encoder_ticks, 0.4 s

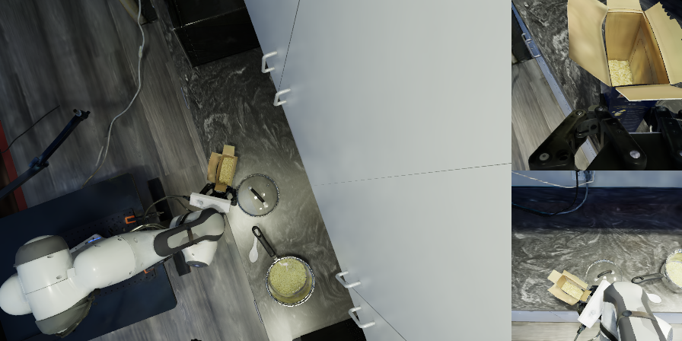R joints -1 14 -1 -136 96 138 36, 567 102 77, 45 67 -59, 84 -55 2, 44. Camera 662 19 1404, 2 6 -100, 93 -36 0
2039,2208,2040,506,3142,3619,2459,44

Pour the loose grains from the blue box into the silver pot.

2038,2231,2044,519,3179,3609,2451,3
